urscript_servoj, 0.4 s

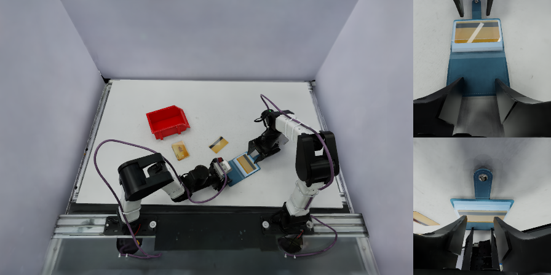R joints 9 105 69 -59 -9 68, 280 -199 37, -9 15 -98, -86 -51 0, 45. L joints -63 111 30 62 -1 0, 204 -79 20, 45 -83 -32, -88 -48 0, 50. Camera -164 9 946, 51 0 -86, 0 -100 0
servoj([0.1524, 1.8326, 1.2078, -1.0251, -0.1612, 1.1862]) # right
rq_move(133) # right
servoj([-1.0976, 1.9304, 0.5303, 1.0760, -0.0173, -0.0066]) # left
rq_move(121) # left

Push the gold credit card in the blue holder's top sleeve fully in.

servoj([0.1683, 1.8329, 1.1571, -0.9754, -0.1547, 1.1922]) # right
rq_move(134) # right
servoj([-1.0960, 1.9353, 0.5300, 1.0463, -0.0142, -0.0100]) # left
rq_move(120) # left
